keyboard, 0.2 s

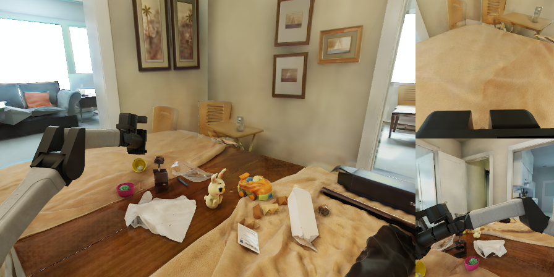R -279 364 984, 10 38 92, 99 -2 -10, 0. Camera 437, 0 29 96, 100 0 0

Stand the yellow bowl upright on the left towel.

> f3 w4
